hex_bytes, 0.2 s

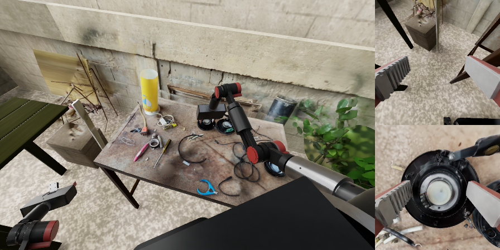R 127 644 628, -3 94 34, 100 0 10, 68. L -559 730 268, -29 66 69, 93 1 38, 70. Base. Head -20 48. Camera 684, 1 74 68, 100 -2 0

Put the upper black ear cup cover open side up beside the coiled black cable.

7E98187807FB7F27F807C800800800800800800000800800800800800
